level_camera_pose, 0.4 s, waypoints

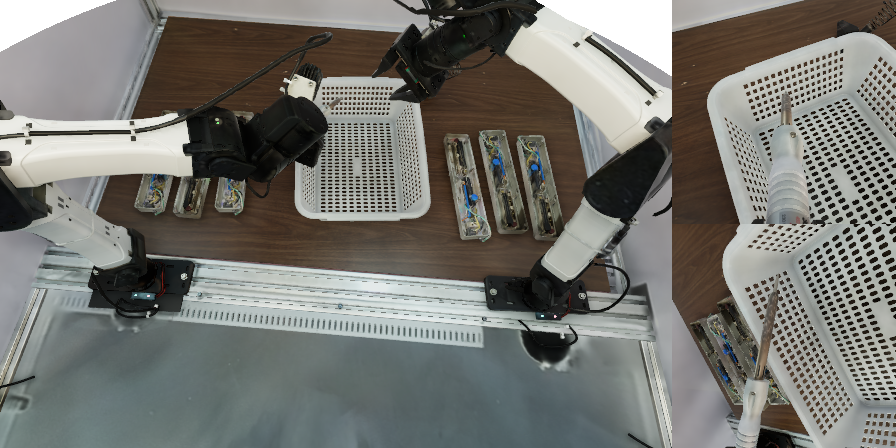R 95 522 496, -56 80 22, 67 59 -45, 44. L -41 554 434, 31 54 78, 92 4 -40, 19. Camera 776, 1 92 40, 100 -1 0
R524630374444580522567559455044 L490638359531554578592504460019

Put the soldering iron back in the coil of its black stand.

L503636362528541587596493472000
